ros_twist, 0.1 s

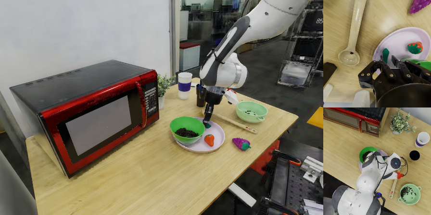R 511 -108 36, 9 19 -98, -30 94 15, 37. Camera 280 590 561, 49 -69 -52, -82 -57 -2

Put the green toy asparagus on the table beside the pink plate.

twist: {linear: {x: 0.003, y: 0.005, z: -0.030}, angular: {x: 0.00, y: 0.00, z: 0.00}}
gripper: {position: 0.038}
